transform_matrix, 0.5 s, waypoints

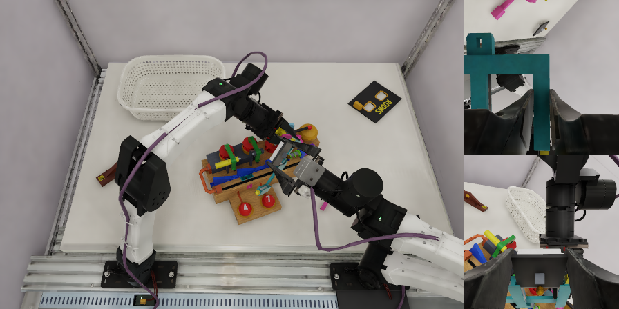R 204 -46 305, 57 81 12, 65 -53 54, 62. L 288 -92 228, -4 -73 -68, 62 -55 55, 18. Camera -182 46 958, 50 1 -86, 1 -100 -1
right matrix: -0.501 0.653 0.568 0.204 0.226 -0.535 0.814 -0.046 0.835 0.537 0.120 0.305; gripper: 0.062
left matrix: 0.783 0.621 -0.040 0.288 0.402 -0.553 -0.730 -0.092 -0.475 0.555 -0.683 0.228; gripper: 0.018

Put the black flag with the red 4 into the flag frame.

right matrix: -0.513 0.650 0.561 0.201 0.221 -0.532 0.817 -0.048 0.830 0.543 0.129 0.309; gripper: 0.048
left matrix: 0.789 0.614 -0.018 0.294 0.414 -0.553 -0.723 -0.091 -0.453 0.563 -0.691 0.224; gripper: 0.004
